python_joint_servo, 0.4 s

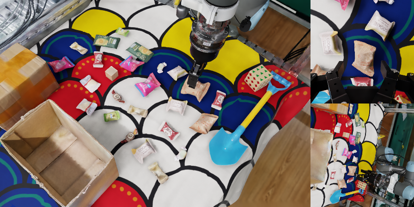R joints 8 -109 121 -102 -90 85, 320 158 87, -1 0 -100, -97 -26 1, 71. Camera 784 327 744, -41 -28 -87, -62 79 4
arm.servo_j([0.141, -1.899, 2.116, -1.777, -1.576, 1.486])
arm.gripper.move(0.071)

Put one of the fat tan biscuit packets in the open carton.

arm.servo_j([0.170, -1.909, 2.170, -1.820, -1.581, 1.649])
